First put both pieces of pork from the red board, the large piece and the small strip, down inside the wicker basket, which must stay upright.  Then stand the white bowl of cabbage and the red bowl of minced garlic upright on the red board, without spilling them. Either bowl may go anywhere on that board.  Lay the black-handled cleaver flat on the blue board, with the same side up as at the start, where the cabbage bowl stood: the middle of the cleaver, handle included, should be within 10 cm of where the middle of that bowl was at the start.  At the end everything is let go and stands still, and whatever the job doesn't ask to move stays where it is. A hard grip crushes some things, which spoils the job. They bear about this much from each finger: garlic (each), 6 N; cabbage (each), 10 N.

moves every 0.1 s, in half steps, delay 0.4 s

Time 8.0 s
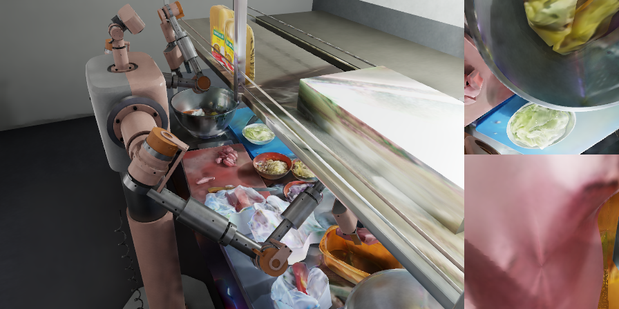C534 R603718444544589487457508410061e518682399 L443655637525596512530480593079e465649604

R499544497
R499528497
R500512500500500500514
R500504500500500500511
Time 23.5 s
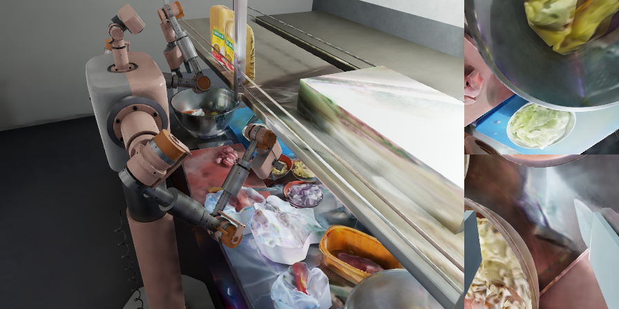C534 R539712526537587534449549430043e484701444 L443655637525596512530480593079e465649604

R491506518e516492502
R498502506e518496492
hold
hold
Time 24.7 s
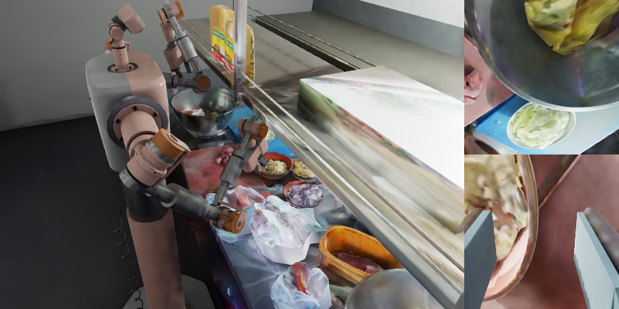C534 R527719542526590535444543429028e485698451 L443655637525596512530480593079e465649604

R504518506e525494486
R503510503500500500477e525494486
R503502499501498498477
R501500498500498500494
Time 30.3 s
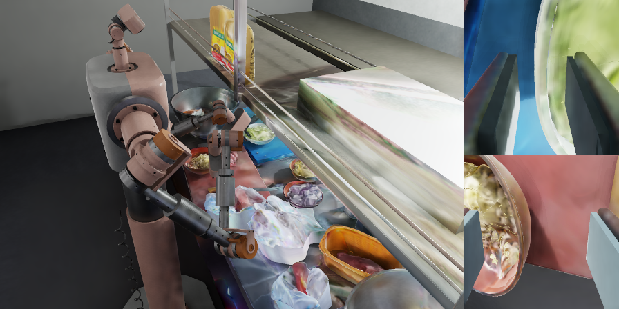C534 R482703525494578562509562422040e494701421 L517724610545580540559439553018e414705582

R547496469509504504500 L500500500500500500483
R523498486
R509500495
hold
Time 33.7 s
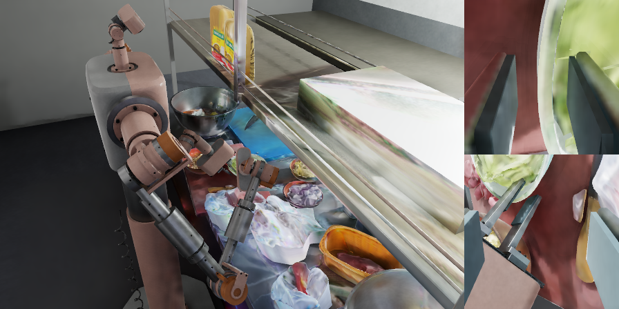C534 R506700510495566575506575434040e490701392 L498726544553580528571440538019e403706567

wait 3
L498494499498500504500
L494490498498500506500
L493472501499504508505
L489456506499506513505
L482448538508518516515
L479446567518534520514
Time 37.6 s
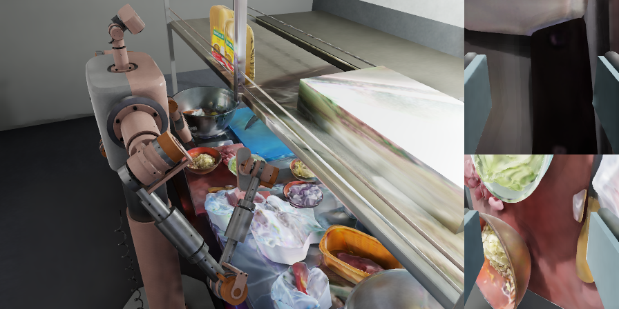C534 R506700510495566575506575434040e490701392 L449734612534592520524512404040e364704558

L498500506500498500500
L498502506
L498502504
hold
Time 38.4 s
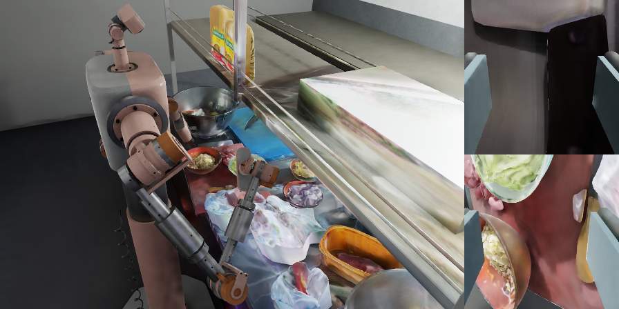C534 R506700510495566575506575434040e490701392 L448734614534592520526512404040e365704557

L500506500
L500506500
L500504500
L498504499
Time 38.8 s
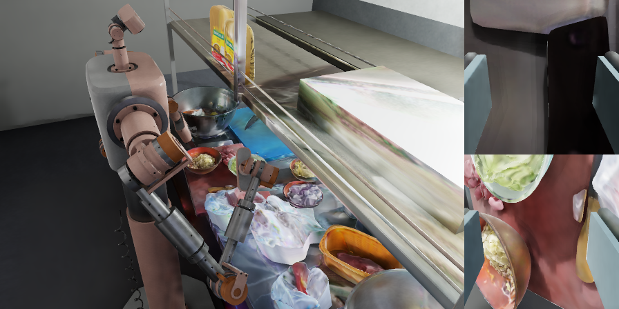C534 R506700510495566575506575434040e490701392 L448735614534592520526512404040e365704557

L500506500
L500506500
L499504502
L500500500
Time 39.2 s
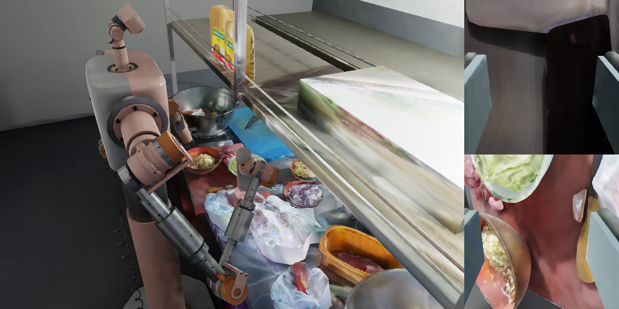C534 R506700510495566575506575434040e490701392 L449736614534592520526512404040e364704556

hold
hold
hold
L498502504
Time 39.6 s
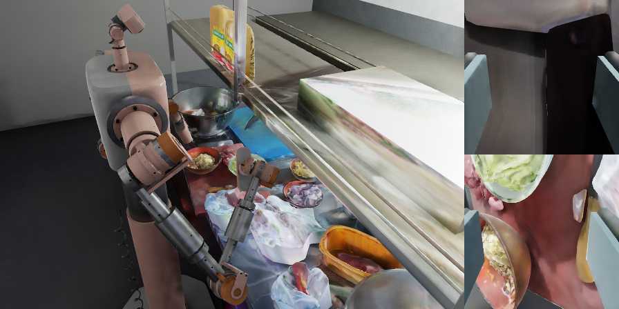C534 R506700510495566575506575434040e490701392 L449737614534592521526512404040e364704556

L498502510
L496500516
L495502517
L495498511
L496494505
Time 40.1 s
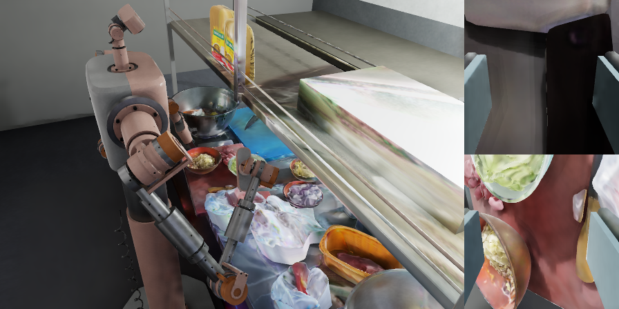C534 R506700510495566575506575434040e490701392 L449737614534592520526511404040e365703555

L500480494
L504468484501500498500
L507468477502500494500e478508521
L508472471502500494500e465510529
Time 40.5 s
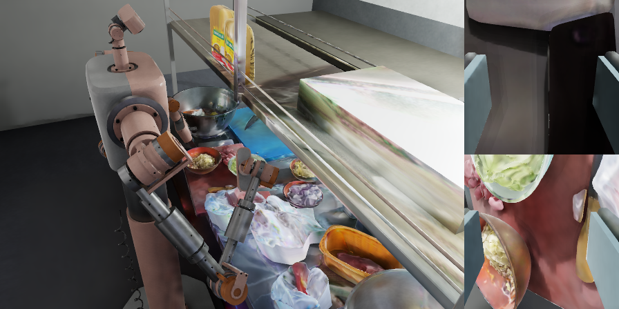C534 R506700510495566575506575434040e490701392 L448737616534592520526511404040e368703552

L502494484
L502512496
L499516502e478500513
L499512502e484500508
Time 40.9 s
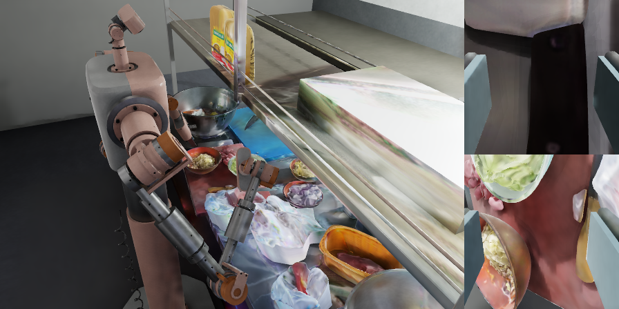C534 R506700510495566575506575434040e490701392 L449732613535591521527511404040e367703554

L500504500
hold
hold
hold
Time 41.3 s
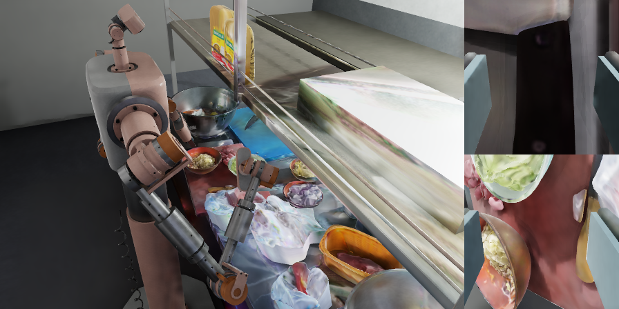C534 R506700510495566575506575434040e490701392 L449733612536591521527512404040e363704556

L502508501503504499500
L504516502504506500500
L502526501
L499530502
L497526501
L497518501e503490477
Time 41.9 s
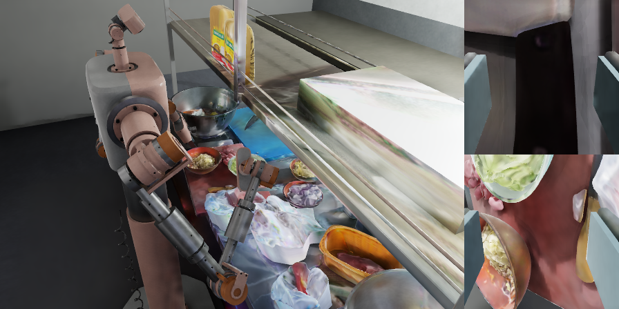C534 R506700510495566575506575434040e490701392 L449734612537590522525513404040e361703556

L500508500498500499461
L498502499498500499461
L500500500500498500471e498502506
L500500500500498500471e493506512
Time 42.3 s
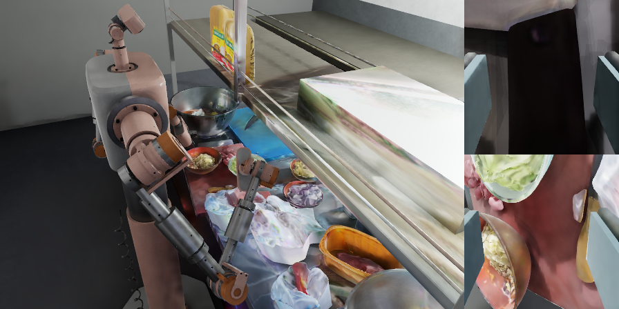C534 R506700510495566575506575434040e490701392 L449740613537590522524514404040e359702554

L500500500500500500471
hold
hold
hold
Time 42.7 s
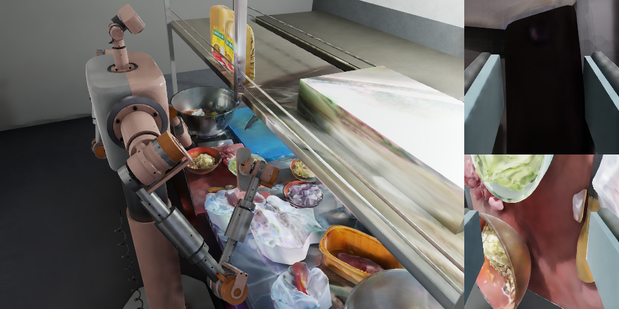C534 R506700510495566575506575434040e490701392 L449740613537590522524513404030e360701551

hold
L501494498
L501488498502500501490
L502472494504498500490e486512533
L506458490506496496490e483516541
L524448484507498492490
L537446478504496491490
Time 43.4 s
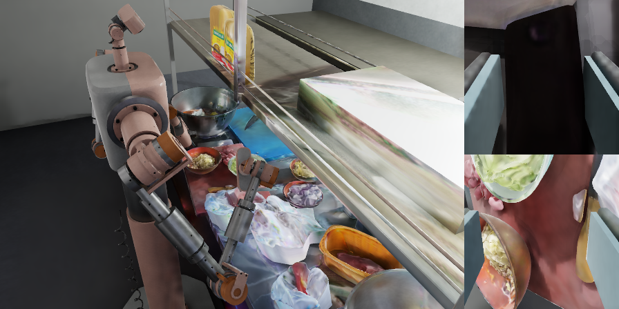C534 R506700510495566575506575434040e490701392 L449740612537591522524513404030e359701553

L558446474499492491490e555520520
L571448473499490491490e573526534
L586452479503486493490
L596456483502480496490
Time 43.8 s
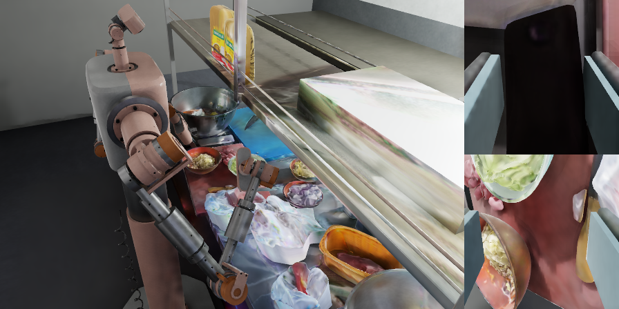C534 R506700510495566575506575434040e490701392 L451732609538589525527515405030e360703556

L608468494499476497490e636506531
L615476510500472500490e637504556
L620486529503472503490
L624496535502468501490
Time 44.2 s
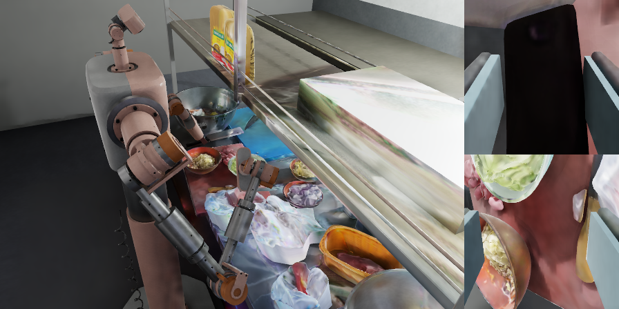C534 R506700510495566575506575434040e490701392 L466723604539587529538514408030e377706559

L622506534499462502490e626470557
L621512532499458502490e626460562
L619516531501458503490
L615520529500460504490
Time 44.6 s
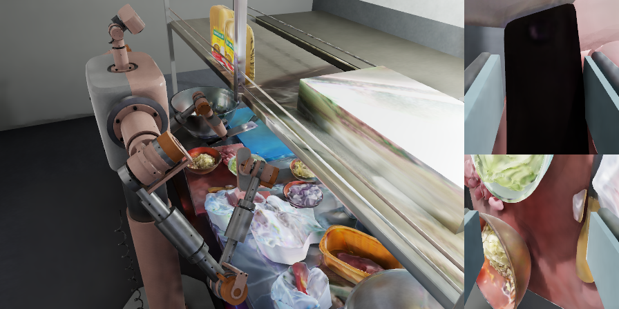C534 R506700510495566575506575434040e490701392 L489720607531588536557513419030e405704565

L607526524498466504490
L599530521498472504490
L576532516498480504490
L558530513498488504490
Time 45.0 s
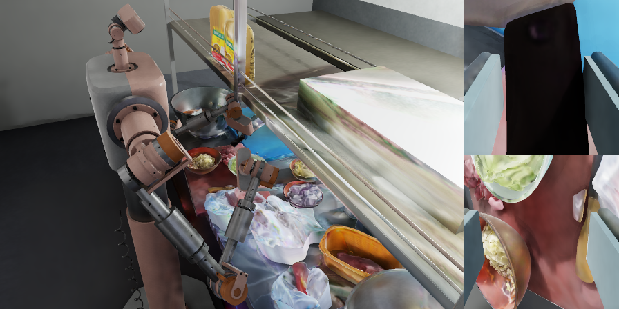C534 R506700510495566575506575434040e490701392 L514723613517589543580513441030e429695575

L533526509499494502490
L517522507
L507516503
L505510504
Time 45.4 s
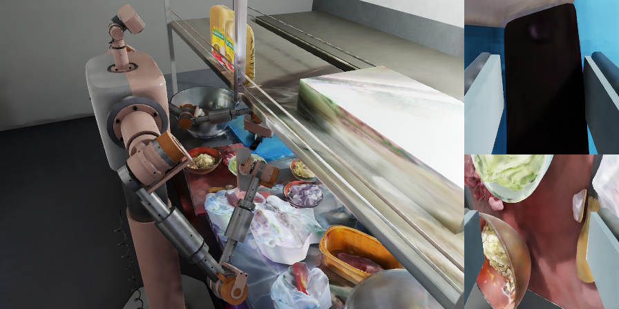C534 R506700510495566575506575434040e490701392 L533731616506590543590514459030e448681582

L503502503500498500514
L503498503500498500514
L501500503500500500508
hold
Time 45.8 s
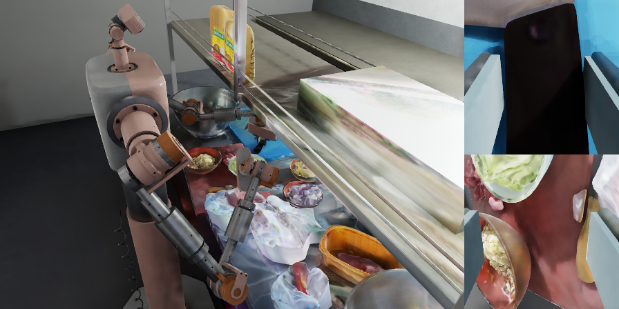C534 R506700510495566575506575434040e490701392 L536734617505590543590514459030e451677583

hold
hold
hold
hold
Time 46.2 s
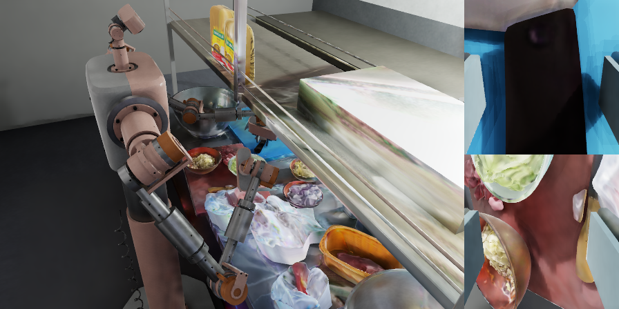C534 R506700510495566575506575434040e490701392 L536734617505590543590514460044e452676583

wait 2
L499488497
L499474497
L492452488
L484432481
L483438478
L485450479
L491474490
L499494497
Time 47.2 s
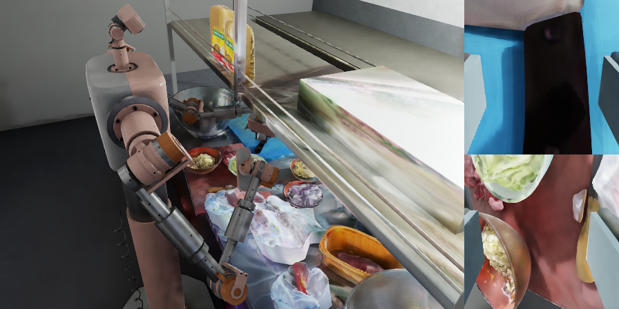C534 R506700510495566575506575434040e490701392 L534727616505590543591514460044e452676584

hold
hold
hold
hold
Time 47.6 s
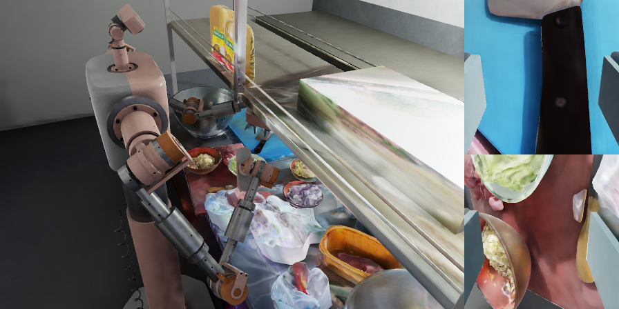C534 R506700510495566575506575434040e490701392 L532718613506590543591513460044e451677584

hold
hold
hold
hold
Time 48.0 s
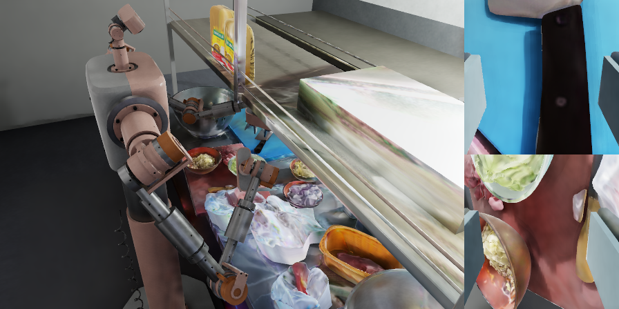C534 R506700510495566575506575434040e490701392 L532718613506590543591514460044e451677584

hold
hold
hold
hold
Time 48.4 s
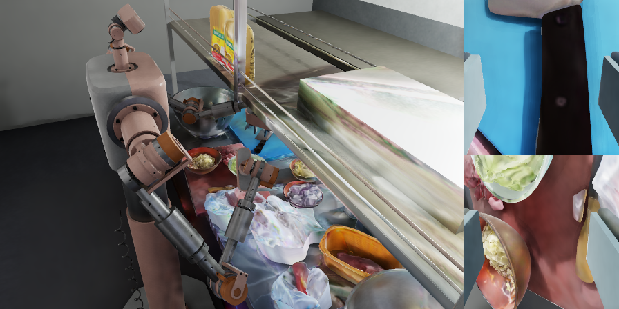C534 R506700510495566575506575434040e490701392 L532718613506590543591514460044e451677584

hold
hold
hold
hold
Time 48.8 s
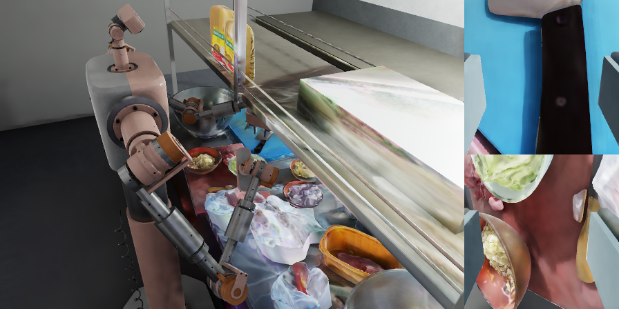C534 R506700510495566575506575434040e490701392 L532718613506590543591514460044e451677584

done
